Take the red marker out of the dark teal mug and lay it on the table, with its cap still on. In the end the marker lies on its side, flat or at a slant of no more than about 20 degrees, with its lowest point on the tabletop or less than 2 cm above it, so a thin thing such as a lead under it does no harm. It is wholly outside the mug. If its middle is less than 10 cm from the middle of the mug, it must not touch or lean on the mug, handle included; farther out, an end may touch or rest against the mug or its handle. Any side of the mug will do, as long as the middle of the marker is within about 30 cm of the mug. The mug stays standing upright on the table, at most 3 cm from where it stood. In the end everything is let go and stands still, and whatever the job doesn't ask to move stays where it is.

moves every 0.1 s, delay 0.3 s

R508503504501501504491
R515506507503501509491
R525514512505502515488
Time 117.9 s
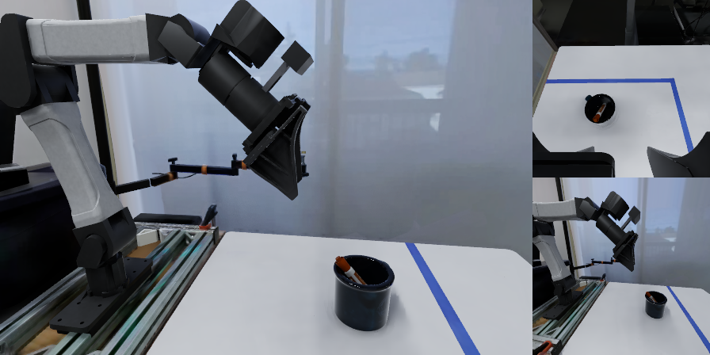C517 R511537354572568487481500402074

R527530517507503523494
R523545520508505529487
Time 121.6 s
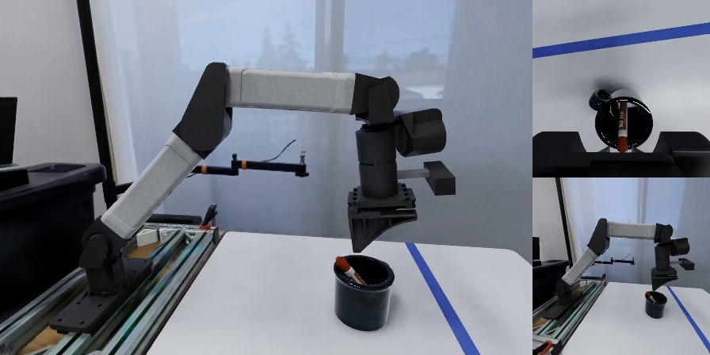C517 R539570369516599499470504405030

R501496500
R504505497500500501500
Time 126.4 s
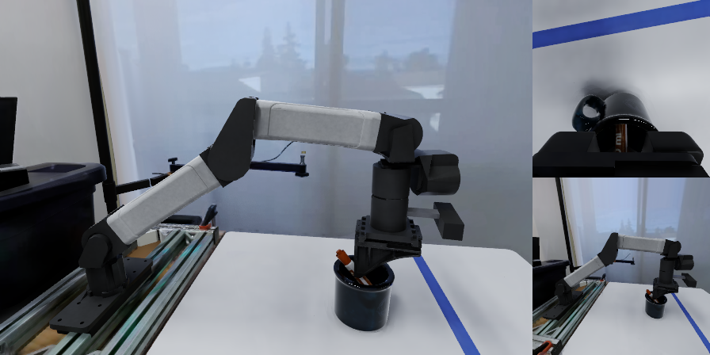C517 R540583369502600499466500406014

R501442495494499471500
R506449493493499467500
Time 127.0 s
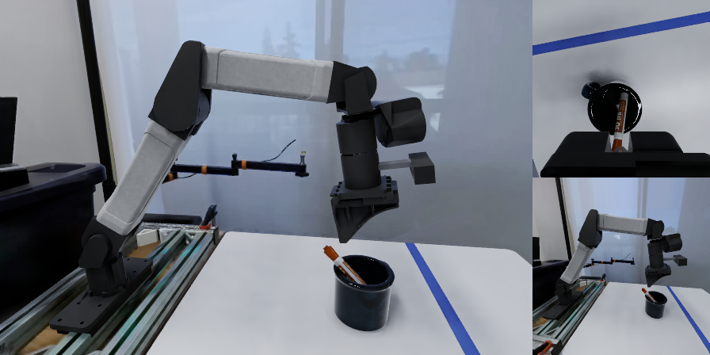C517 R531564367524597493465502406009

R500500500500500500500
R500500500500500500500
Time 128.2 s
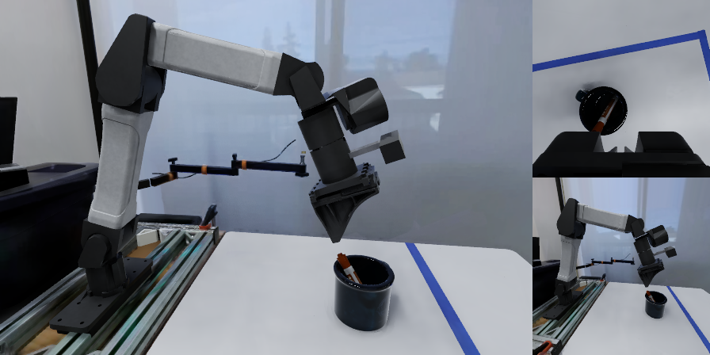C517 R528561362537592487462502408015

R507531517506519520506
R500538514505517520505
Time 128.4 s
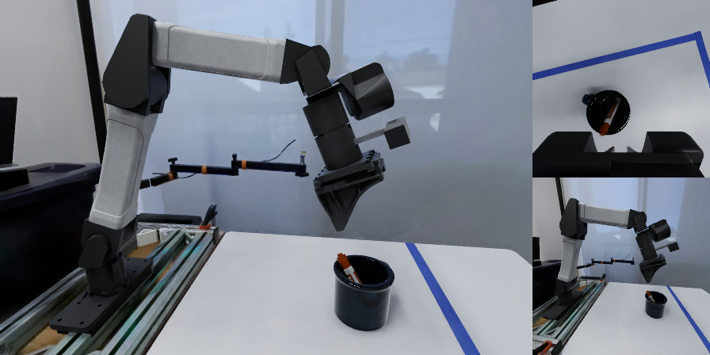C517 R534555364538591487457505410023

R499536511504516517500
R498527509503512512500
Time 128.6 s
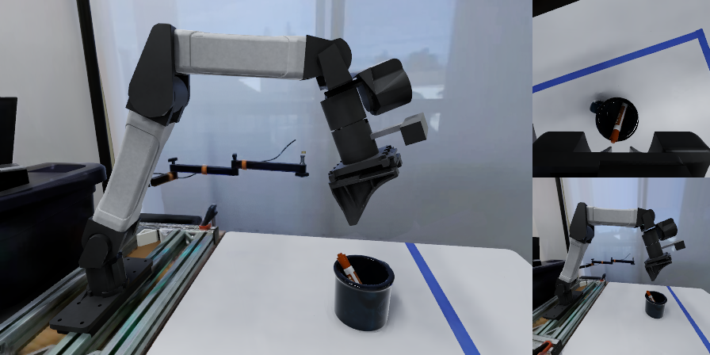C517 R537559367531594487449505414030

R499520508502509509500
R500512507501505505500
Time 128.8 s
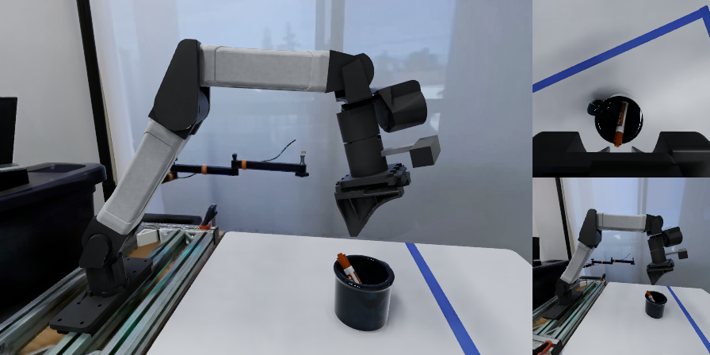C517 R538565368521597487442502419030

R501509506500502504500
R500507506
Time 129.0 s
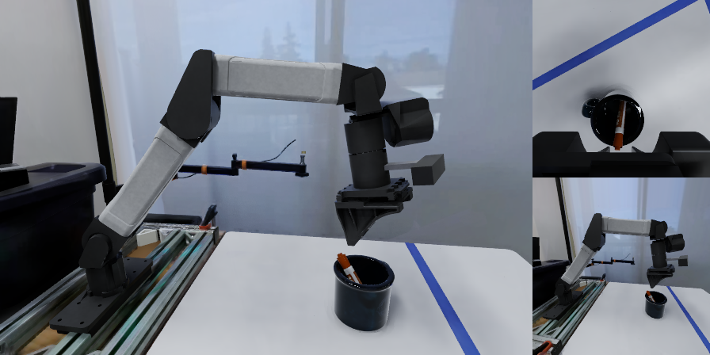C517 R537568368516598487437500422030

R501507505
R501508505
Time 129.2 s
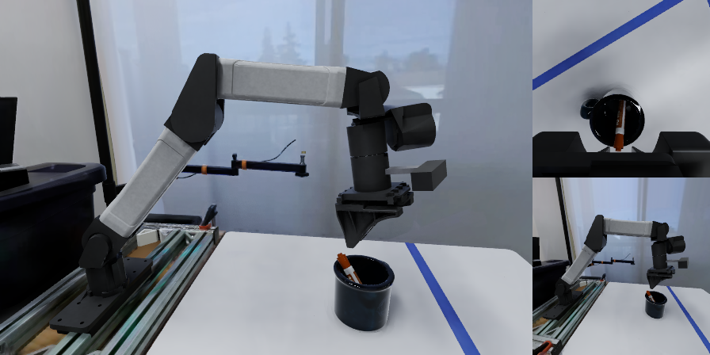C517 R537568369515598487436500424030

R501508505
R501507504
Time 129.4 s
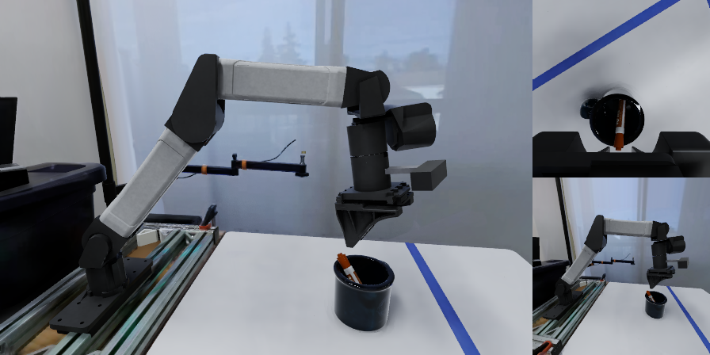C517 R537568369514598487435499424030

R500504503
hold
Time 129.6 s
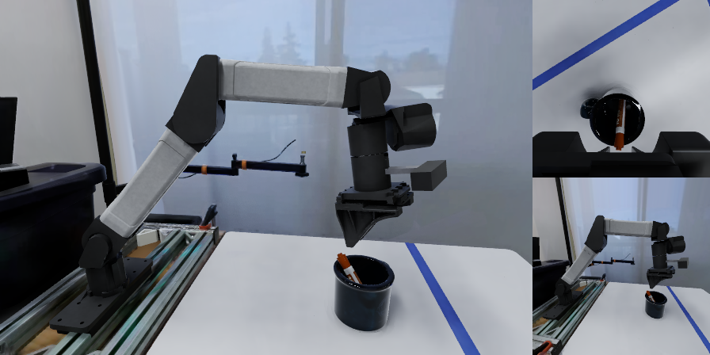C517 R538569369514598487435499424030

hold
hold
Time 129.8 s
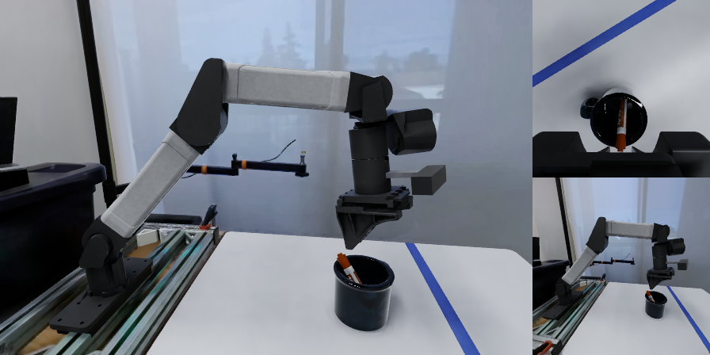C517 R537570370512598487436497423030

hold
hold
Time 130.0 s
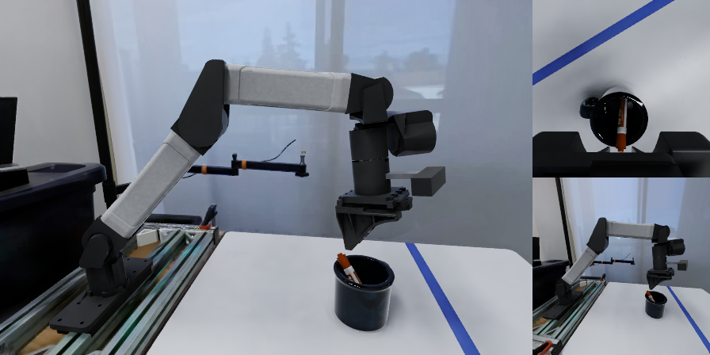C517 R537570370512598487436497423030

hold
R507508494500501501500
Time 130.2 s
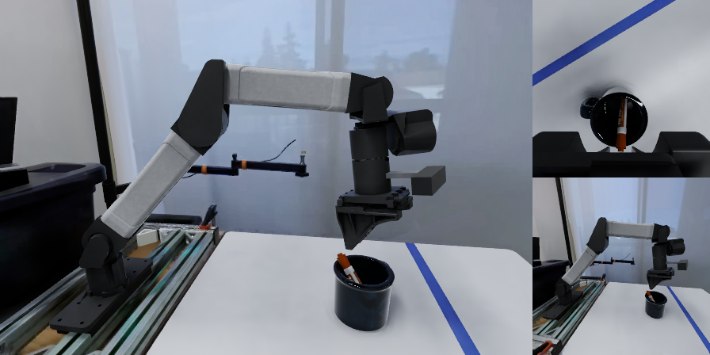C517 R537570370512598487436497423030

R513516489500501503500
R512527487501502505500
R505534488501502508500
R496530488501502509500
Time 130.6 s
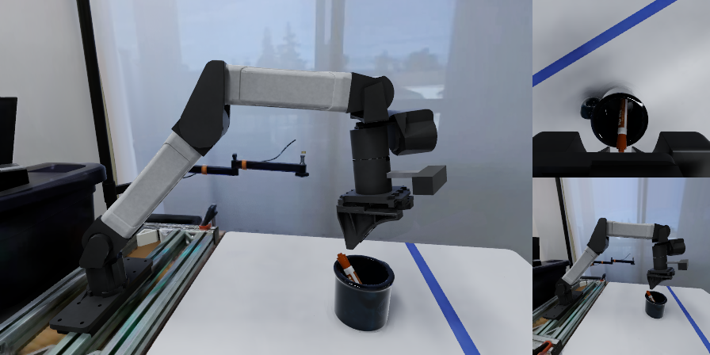C517 R540570370513598487436498423030

R496523491501502507495
R496516494500501505495
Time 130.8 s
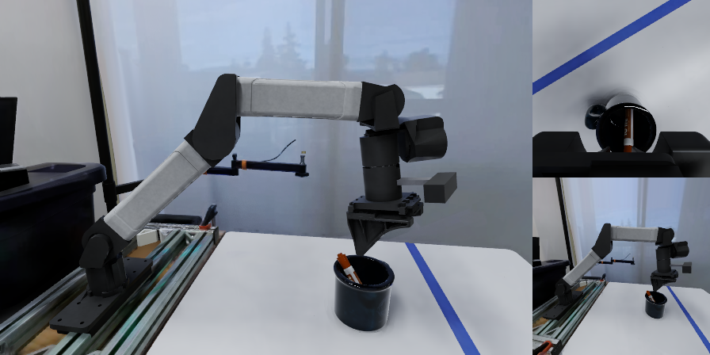C517 R542576369509599487436496424030

R496513495500501504500
R497511496500501503500
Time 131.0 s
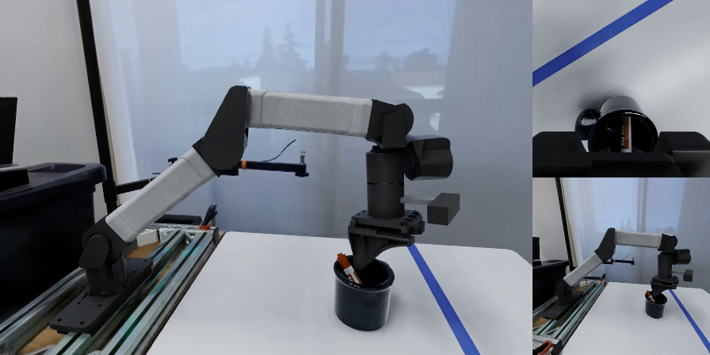C517 R541581368505599487435493424028

R496512496501501503500
R496512496500501503500
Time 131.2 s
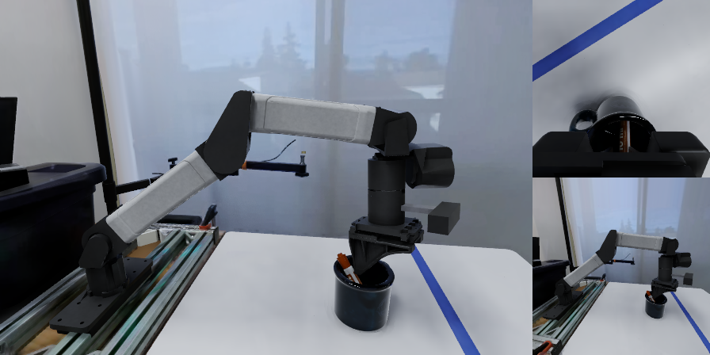C517 R541582368503599487435492424024

R495514497500502504500
R495515497500502504500
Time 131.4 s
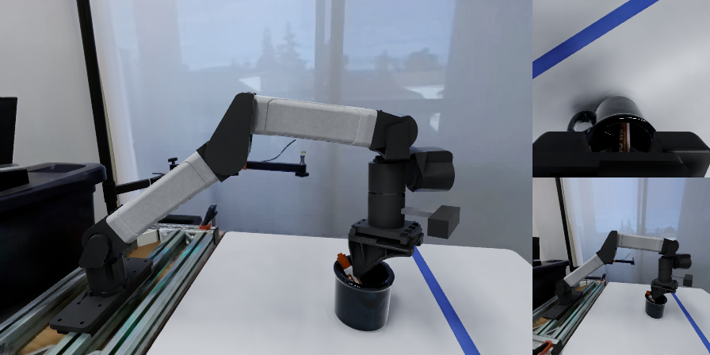C517 R541583368502599487435491424024

R494516497501502504500
R494515497501501504500
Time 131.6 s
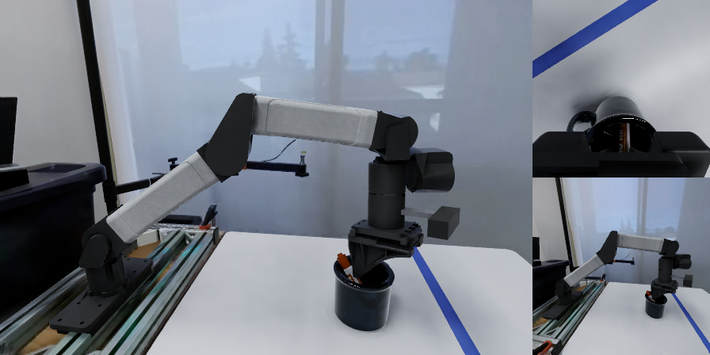C517 R541583368502599486435491424024

R494512497501501503500
R495512497501501503500
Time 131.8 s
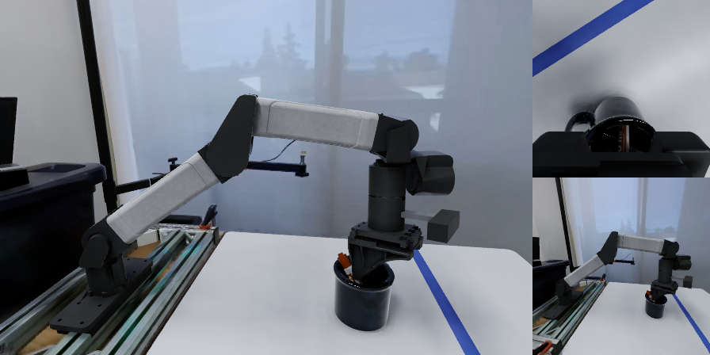C517 R540585368501599486435490425024

R495512497501501503500
R496510497
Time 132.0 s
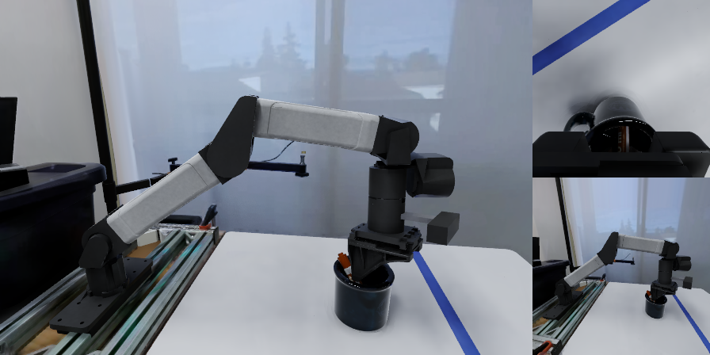C517 R540585368500599486435490425024

R496510497
R496510497
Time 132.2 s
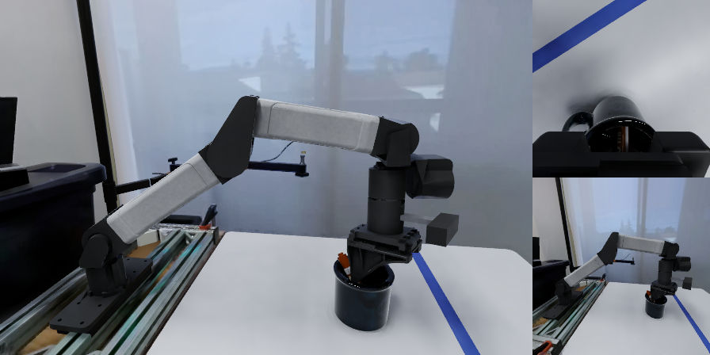C517 R540585368500599486435489425024

R498509497
R500506498
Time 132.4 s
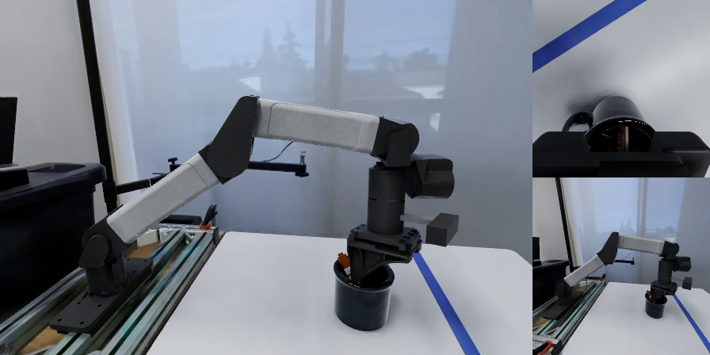C517 R540586368499599486435489425024

R502504498
R502502500
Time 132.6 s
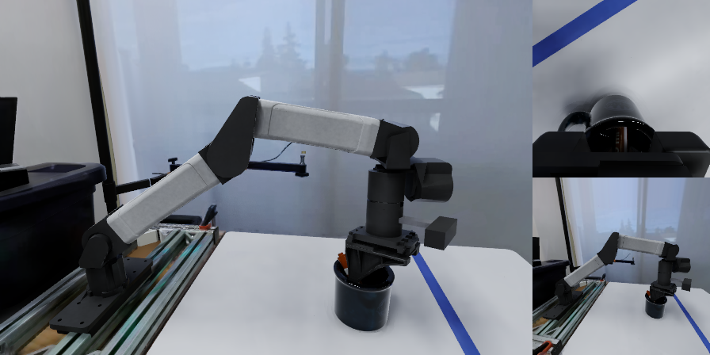C517 R538587368497599486435488425024

R503500501
R502499502
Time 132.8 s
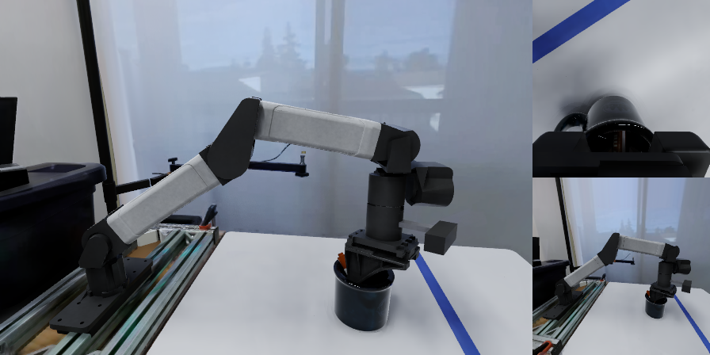C517 R538588367496599486435487425024

R501499502
R501499502
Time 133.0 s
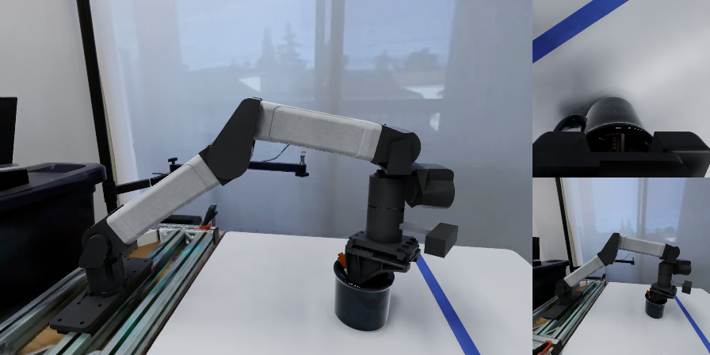C517 R539588367497599486434488426024

hold
hold
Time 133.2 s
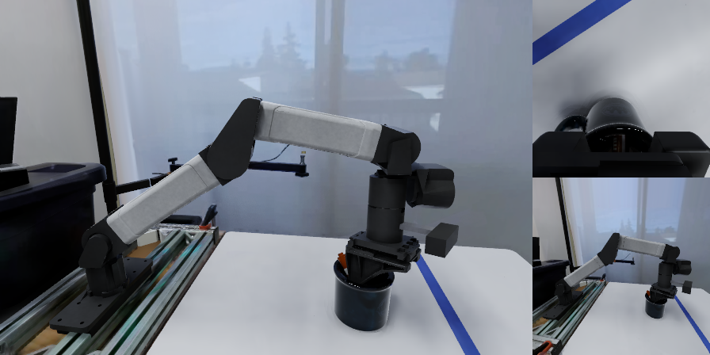C517 R539588367497599486434488426024

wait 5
R500499501500500500484
R500499500500500500484
R500499500500500500493
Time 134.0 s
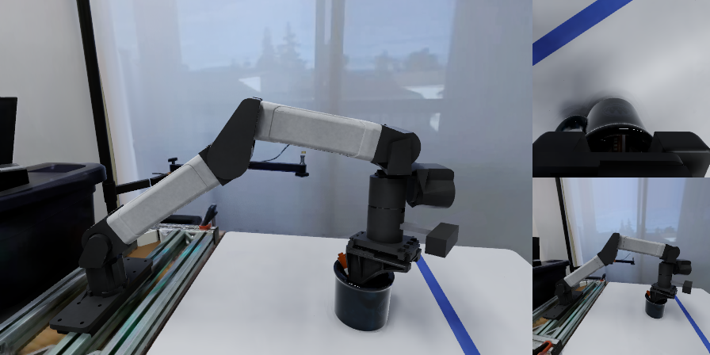C517 R539588367497599486434488426025

R500499499499500500494
R500499500499500500494
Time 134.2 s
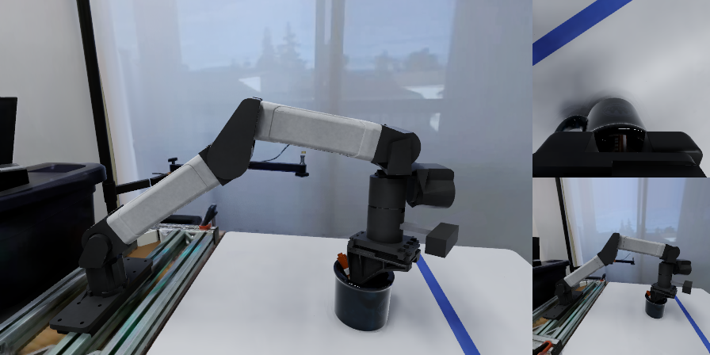C517 R539588367497599487434488426015

R500499499500500500494
R500494500499500500504
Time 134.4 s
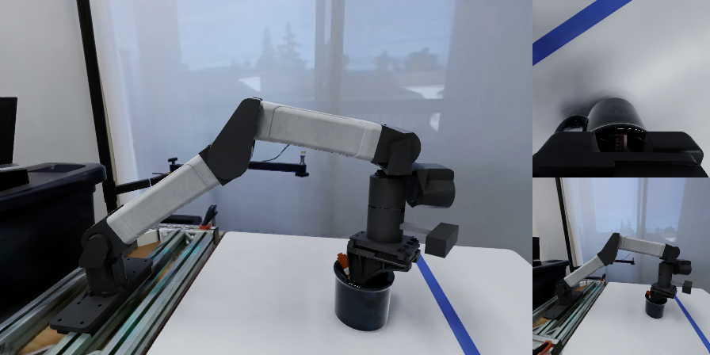C517 R539588367497599487434488426014

R499490501
R498480504498500498500
R496471505497500496500
R496458507495501491500
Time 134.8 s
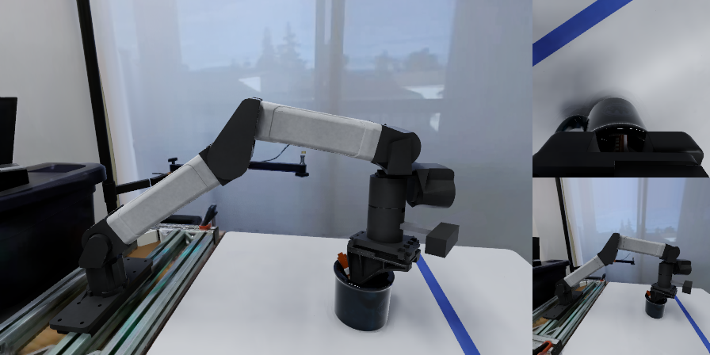C517 R539588367498599487434489426014

R495443509493501487500
R497430507490501479500
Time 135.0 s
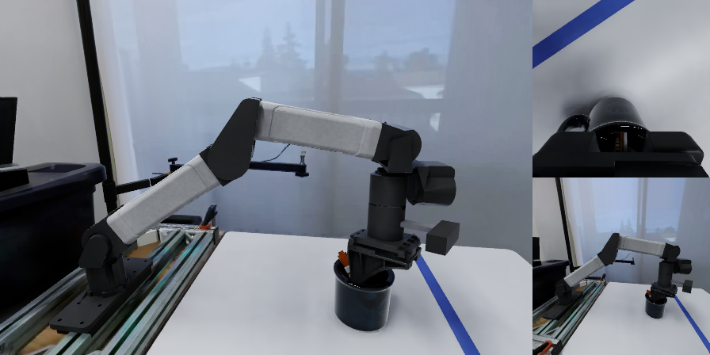C517 R539587367498599487433489426014

R505425503487502471500
R504432497485503468500
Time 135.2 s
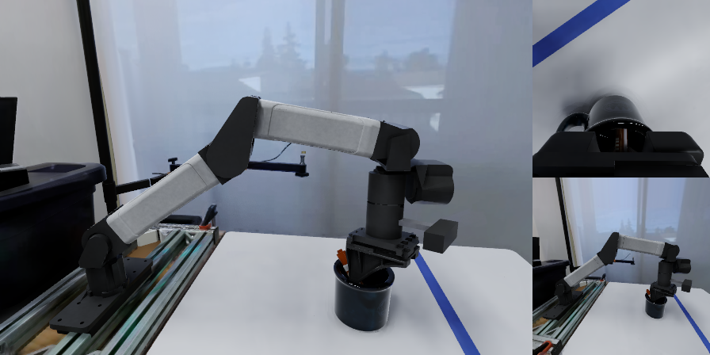C517 R537584369498599486433488427014

R505441491485503467500
R500451485484504469500
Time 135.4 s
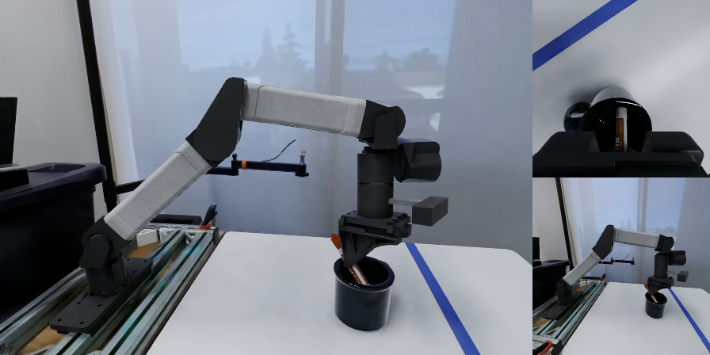C517 R536574371507598482432492427014

R496457481483505470500
R488464474481505472500
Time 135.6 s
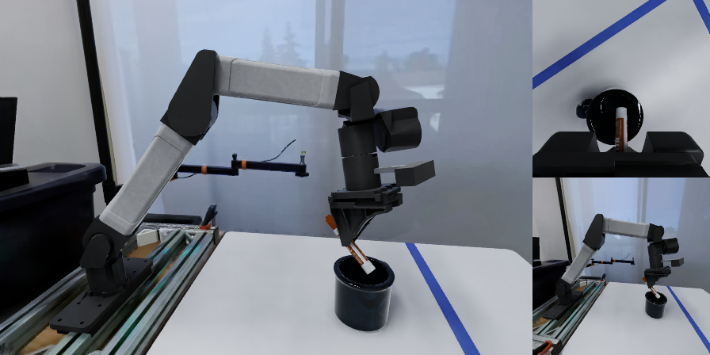C517 R534566370520595476431497428014

R481468470480505474500
R478481466480504478500
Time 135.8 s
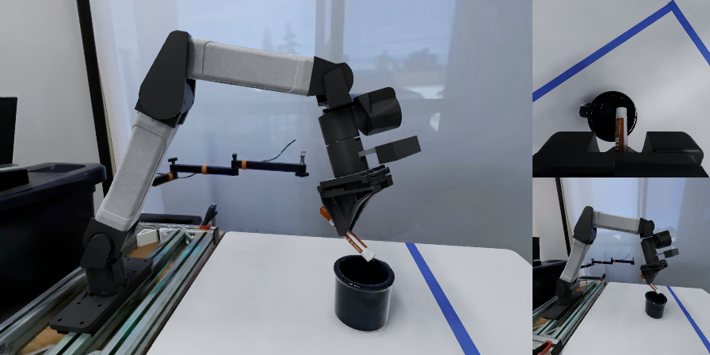C517 R532562368530591470429499429014

R477491463480503481500
R480506465482502484500
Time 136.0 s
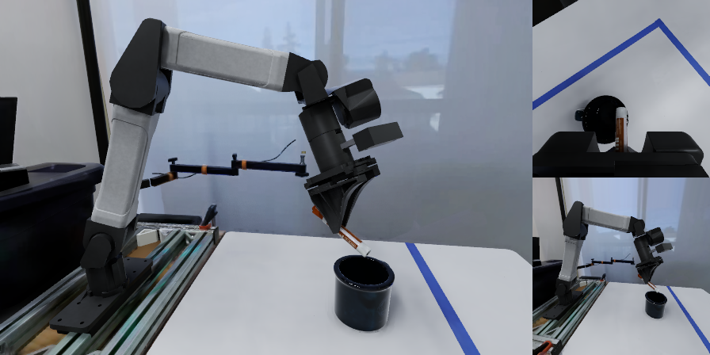C517 R527560364537585462428501431014

R483515466483502485500
R488519469485502483500
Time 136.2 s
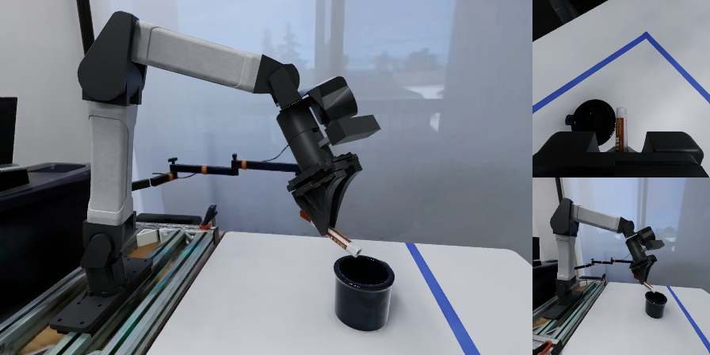C517 R522560360542579455426501432014

R492520471487502482500
R497519476489501481500
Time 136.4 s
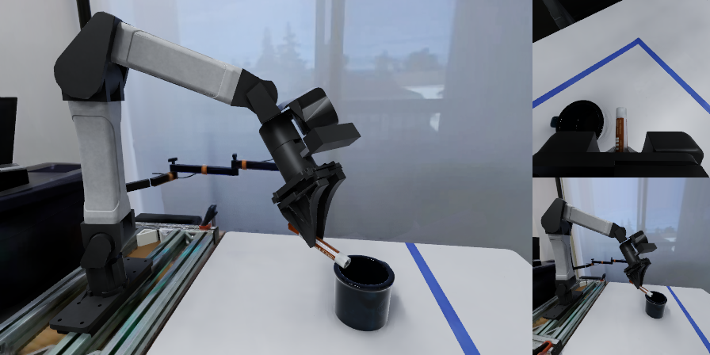C517 R517566357544575450426498432014

R502519480490501481500
R504525483492501484500
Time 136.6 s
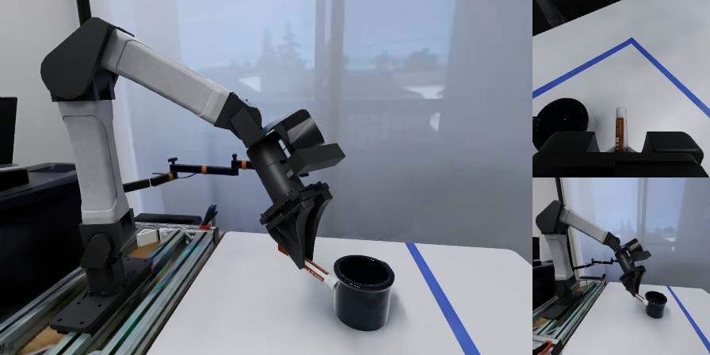C517 R513574353546571446426497433014

R504532484493501487500
R503536486494501491500
